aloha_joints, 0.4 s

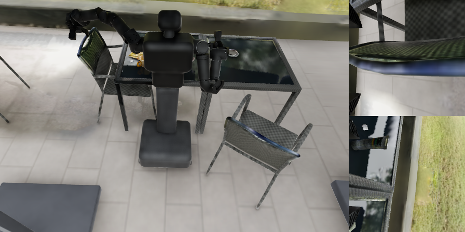R joints 24 -9 -48 -160 -26 63 38, 368 -338 231, 92 25 -29, 26 -97 0, 94. L joints -120 39 119 -48 -15 -4 71, 415 749 194, 48 -5 -87, 3 100 -4, 94. Camera -1376 -23 1299, 64 -2 -76, 1 -100 4
[-2.090, 0.681, 2.084, -0.840, -0.254, -0.075, 1.235, 1.00, 0.411, -0.154, -0.834, -2.798, -0.461, 1.102, 0.657, 1.00]

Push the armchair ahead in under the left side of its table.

[-2.036, 0.697, 2.125, -0.839, -0.237, -0.046, 1.203, 0.77, 0.411, -0.154, -0.834, -2.798, -0.461, 1.102, 0.657, 1.00]
